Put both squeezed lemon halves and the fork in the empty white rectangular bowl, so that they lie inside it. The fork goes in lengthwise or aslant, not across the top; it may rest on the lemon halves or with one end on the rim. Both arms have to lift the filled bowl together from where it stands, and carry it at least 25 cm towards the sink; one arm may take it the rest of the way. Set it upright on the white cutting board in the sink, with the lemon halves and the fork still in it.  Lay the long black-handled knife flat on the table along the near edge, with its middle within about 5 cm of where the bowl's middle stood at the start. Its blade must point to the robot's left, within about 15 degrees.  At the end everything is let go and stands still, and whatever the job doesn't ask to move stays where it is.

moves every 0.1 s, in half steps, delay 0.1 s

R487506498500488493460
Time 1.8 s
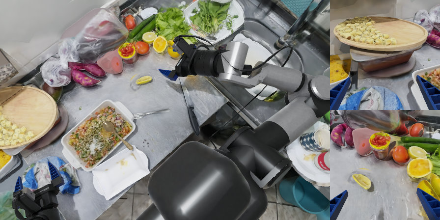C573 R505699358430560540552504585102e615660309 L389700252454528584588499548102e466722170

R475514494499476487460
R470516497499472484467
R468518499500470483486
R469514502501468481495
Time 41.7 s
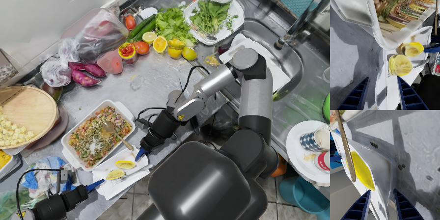C573 R476732261444559442551580531033e570664331 L441733240568560542551420532043e423670156

R493508492 L509508504
R495506494e482488504 L508506503
R498502496498500499467e486486502 L506504502498502499460
R500502500500500500467 L503502502498500499460
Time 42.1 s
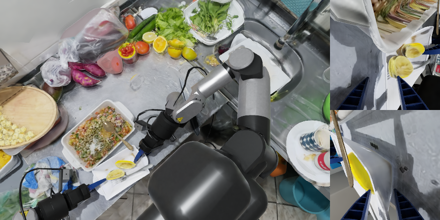C573 R475733260444558441551580531019e568664331 L442734241568561542551420532028e423670157

R499502502500500500482 L502500501500500500473
R497500500500500500486 L500500500500500500484
R498498499500500500486 L500500500500500500484
R498498499500500500486 L500500500500500500484
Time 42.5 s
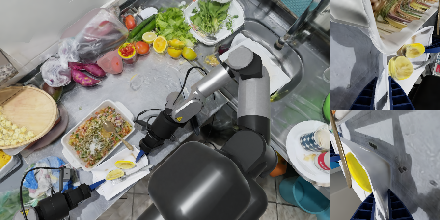C573 R475734260444559441551580531015e568663331 L442734241568561542551420532017e423670157

hold
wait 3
R507492490499498502490 L510494490
R515484483499496502490 L519488481501498498490
R525484473499494502490 L533486469501496498490
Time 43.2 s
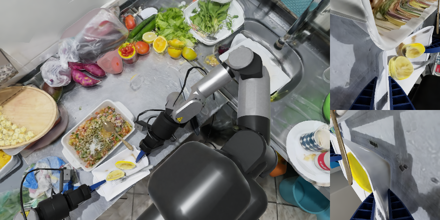C573 R477732259445558441551580531015e568662331 L444732239568560543551420532017e424667154

R531486468502492501490 L540488460500492500490
R524466481500490500490e506470502 L533470472500492500490
R513446499500488500490 L524450488498490499490
R511444518500490503490 L523446509500492500490
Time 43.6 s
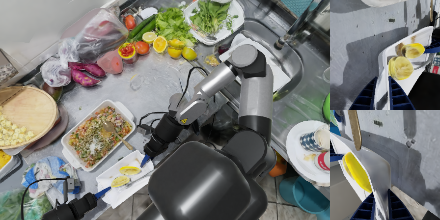C573 R481726256449559437549580534015e571658331 L450726234564560547549420535017e426655149

R519450529500494503490 L529452521500494500490
R524456535500496500490 L532460531
R528460540 L534464535
R528468543 L535468540502500501490
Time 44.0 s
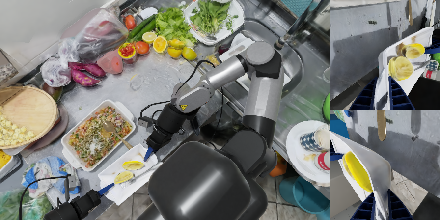C573 R487717262452559435548580536015e579653330 L456718240563560549547420538017e427648149

R531472545 L537474544
R536480546 L538480546
R534486548 L539486548
R536492546 L540492550
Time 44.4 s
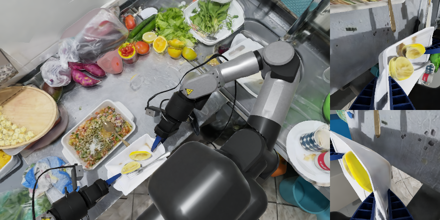C573 R494713272452558435547580537015e589648327 L463714249563561549547420538017e424654152

R538494546500504500490 L540494550503504500490
R540496544499506502490 L540496550503506500490
R540498544 L542498548503506500490
R540498544498504499490 L542500548500506500490
